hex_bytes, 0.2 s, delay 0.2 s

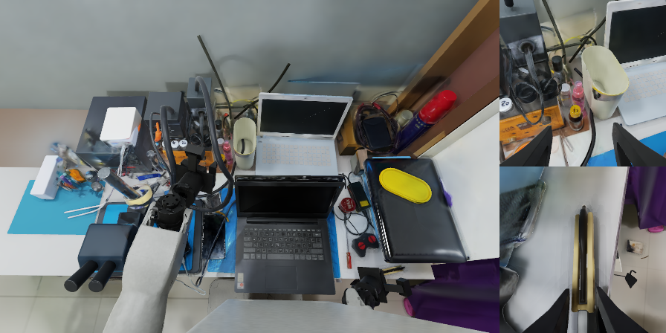R 454 899 32, 69 63 36, 20 31 -93, 21. L -113 645 324, 26 47 84, 96 -1 -29, 50. Base. Head 0 64. Camera 918, 2 90 43, 100 -2 0

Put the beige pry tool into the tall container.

82E7F27C87EC801816F4E80080080080080080073B800800800800800
